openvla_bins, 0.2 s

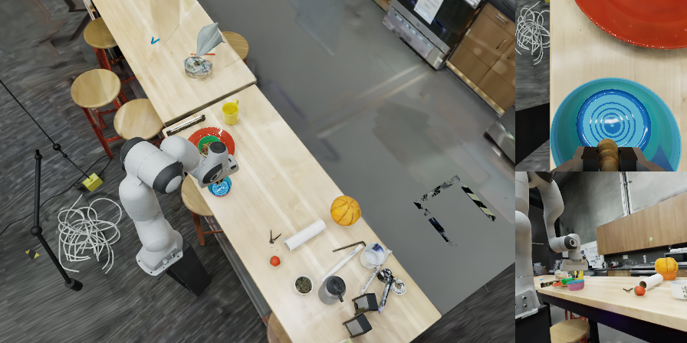R -185 46 1768, -8 52 85, 84 -42 33, 14. Camera 1684, 0 -45 -89

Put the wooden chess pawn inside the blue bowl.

128 134 139 128 129 128 33
